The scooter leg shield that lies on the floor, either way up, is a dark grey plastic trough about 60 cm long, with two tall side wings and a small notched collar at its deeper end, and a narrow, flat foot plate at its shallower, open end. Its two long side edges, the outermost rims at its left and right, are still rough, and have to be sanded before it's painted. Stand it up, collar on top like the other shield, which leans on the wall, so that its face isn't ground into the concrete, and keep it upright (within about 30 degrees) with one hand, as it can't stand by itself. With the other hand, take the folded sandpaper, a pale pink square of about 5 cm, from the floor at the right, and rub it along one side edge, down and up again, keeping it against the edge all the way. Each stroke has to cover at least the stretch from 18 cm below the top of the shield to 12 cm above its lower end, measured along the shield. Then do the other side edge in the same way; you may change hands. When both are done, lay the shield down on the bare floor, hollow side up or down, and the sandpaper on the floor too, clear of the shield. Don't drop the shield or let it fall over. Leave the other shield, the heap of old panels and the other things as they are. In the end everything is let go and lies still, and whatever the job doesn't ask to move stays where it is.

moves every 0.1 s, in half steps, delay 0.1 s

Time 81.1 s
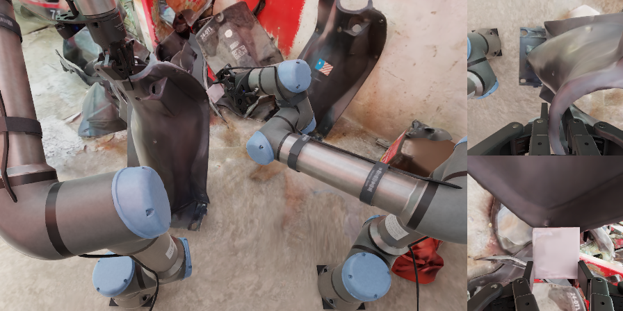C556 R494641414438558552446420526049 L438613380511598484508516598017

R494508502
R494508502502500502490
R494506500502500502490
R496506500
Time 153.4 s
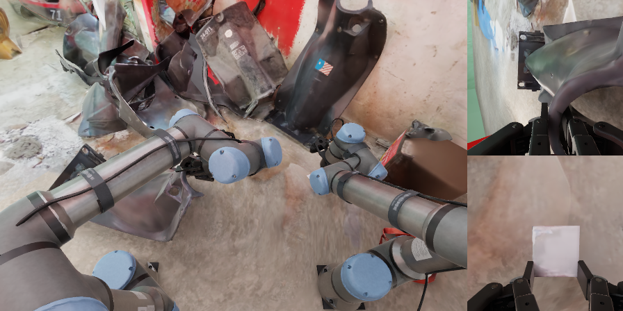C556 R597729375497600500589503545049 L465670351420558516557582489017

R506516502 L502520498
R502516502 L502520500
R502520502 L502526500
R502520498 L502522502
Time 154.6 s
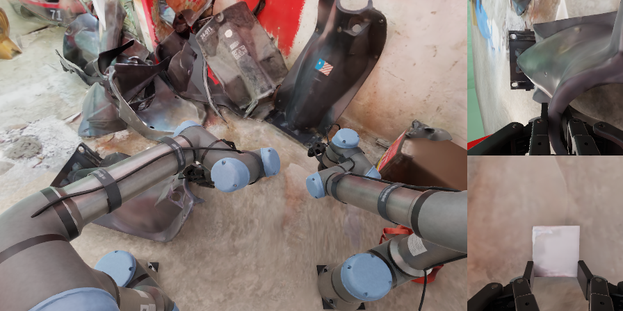C556 R598737377500600500589500545049 L465680351420557516556582488017

R502510498 L502508502
R502508498 L502508502
R502506498 L502508502
R502506498 L500508500
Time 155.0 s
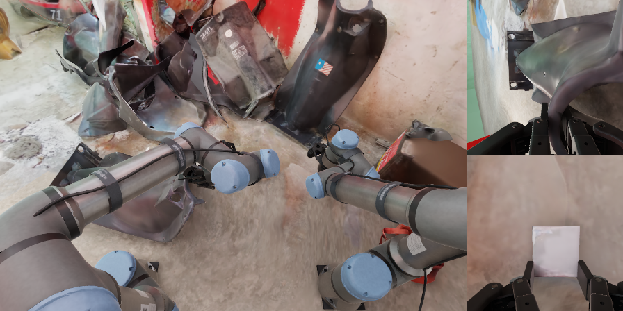C556 R598738377500600500589500545049 L465681351420557516556582488017

R502506498 L500506500
R500506498 L502506500
R500508498 L502506502
R500508498 L502506502
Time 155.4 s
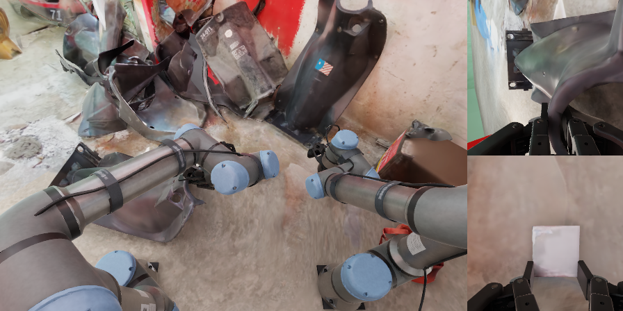C556 R598739377500600500589500545049 L465683351420557516556582488017

R502508498500500498490 L502506500
R502506500 L502506500
R502506498 L502506500
R500506498 L500506502
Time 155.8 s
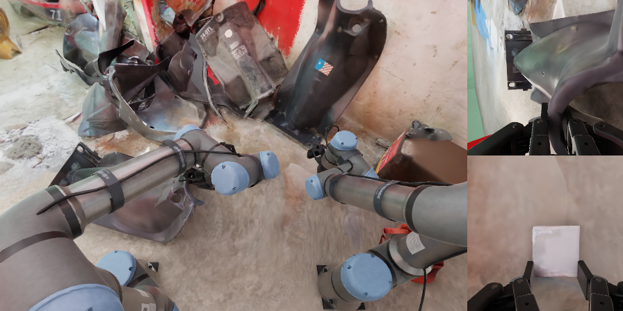C556 R599740377501600500589500545049 L465684351420557516556582488017

R500506498 L500506502
R500504498 L500504502
hold
hold
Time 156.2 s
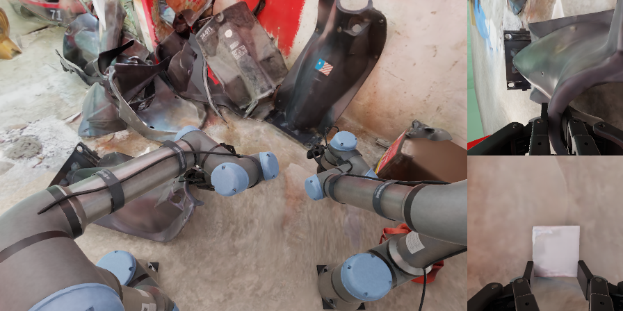C556 R599741377501600500589500545049 L465684351420557516556582488017

hold
R500502498500500500521 L502500500502500500540
R500500500500500500521 L502500500502500500540
R500500500500500500521 L502500500502500500540
R500500500500500500510 L500500500500500500531
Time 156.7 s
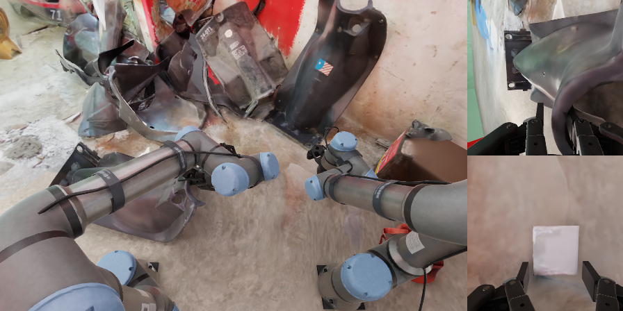C556 R599741377501600500589500545065 L465684351420557516556582489032

L500500500500500500518
L500500500500500500505
hold
hold
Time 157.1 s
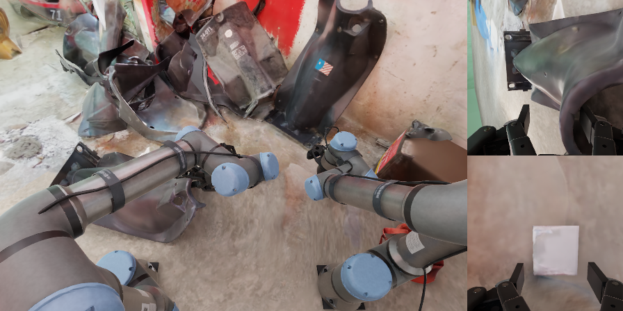C556 R599741377501600500589500545070 L465684351420557516556582489057

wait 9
R504488500500500500517 L510494497
R506476498500500500517 L520486496
R508466499500500500516 L529482494
R506466498 L526482496
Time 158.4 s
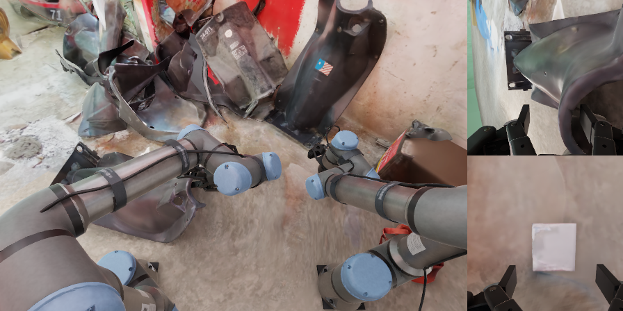C556 R599739376501600500589500545086 L467683350420557516556582489057

R508466501 L527482494
R508466499 L527480494
R508468501 L525482494
R506468498 L524482496500500500531
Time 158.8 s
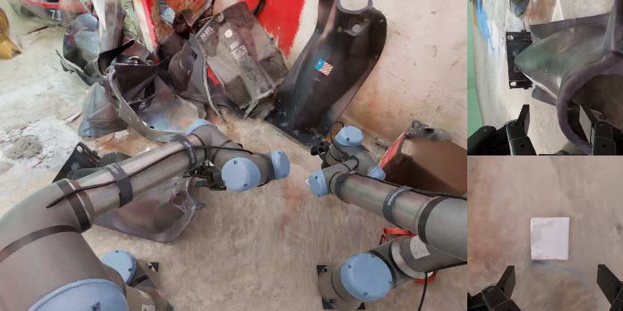C556 R601733376501600500589500545087 L472680349420557516556582489057

R508466501 L527482494500500500531
R508464499 L529480494500500500531
R508466499 L527482494498500500519
R506466498 L526482496498500500506
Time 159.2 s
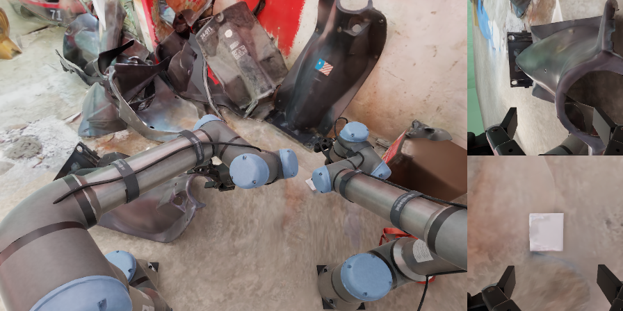C556 R602727376501600500589500545087 L476677348419557516556582489085

R508466499 L527482494
R508466501 L527482494
R506478500 L516488495
R502490500 L506494498
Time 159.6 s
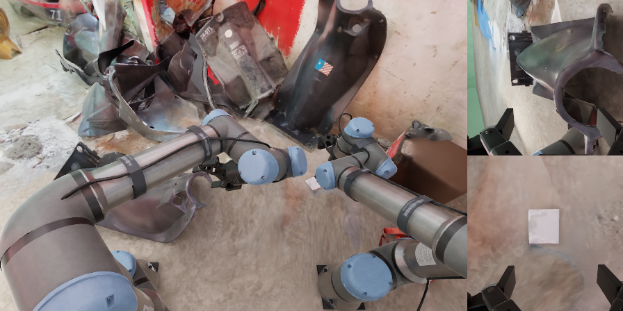C556 R603722375501600500589500545087 L481673347420557516556582489088

hold
hold
hold
hold
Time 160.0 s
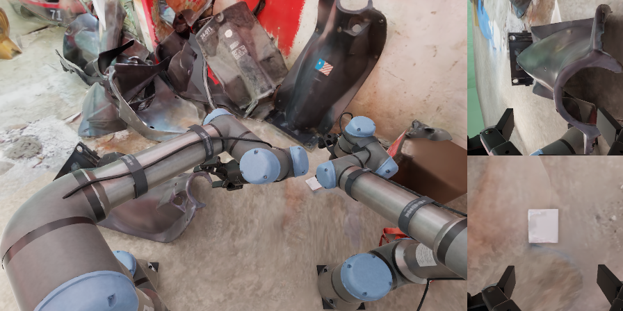C556 R604721375501600500589500545087 L481673347420557516556582488088

hold
hold
hold
hold
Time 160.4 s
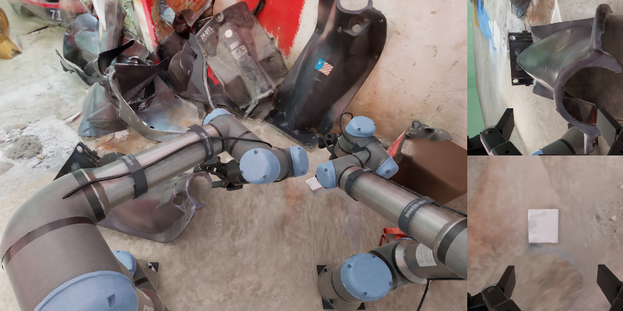C556 R604721375501600500589500545087 L481673347419557516556582488088

hold
hold
hold
hold
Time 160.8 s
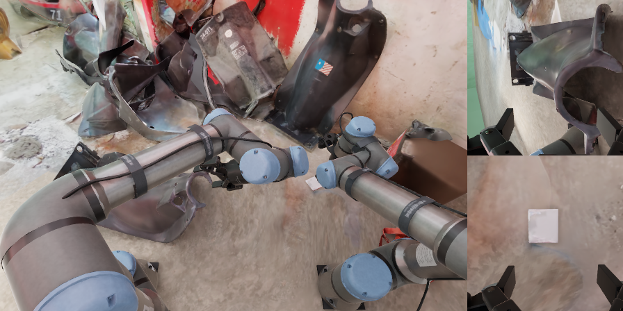C556 R604721375501600500589500545087 L481673347420557516556582488088

done
